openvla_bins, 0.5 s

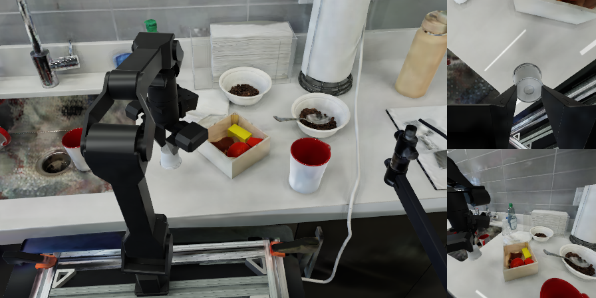R -121 -4 841, -2 71 71, 79 44 -42, 28. Camera 719, 0 -70 -71

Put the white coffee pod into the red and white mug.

216 106 100 136 134 128 73
